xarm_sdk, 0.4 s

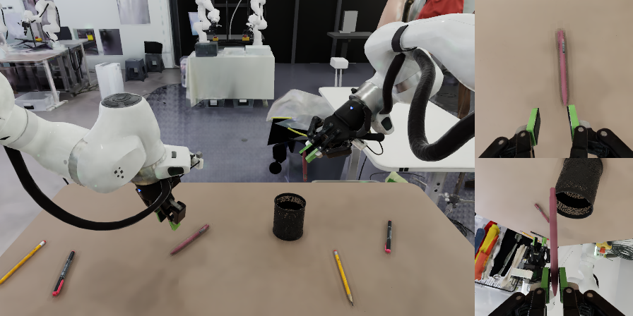R 614 -177 229, -24 76 -61, -79 -52 -32, 10. L 529 162 96, 26 -9 -96, -58 -81 -8, 34. Camera -108 -11 593, 89 1 -46, 1 -100 -1
right.set_servo_cartesian([614.4, -177.4, 229.1, -151.8, 46.6, -35.7])
right.set_gripper_position(100)
left.set_servo_cartesian([528.7, 162.3, 95.8, -175.3, -15.2, -36.6])
left.set_gripper_position(362)

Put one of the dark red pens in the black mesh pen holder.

right.set_servo_cartesian([617.4, -160.3, 238.2, -159.0, 58.7, -54.0])
right.set_gripper_position(3)
left.set_servo_cartesian([567.0, 126.4, 81.5, -177.4, 1.6, -36.5])
left.set_gripper_position(360)
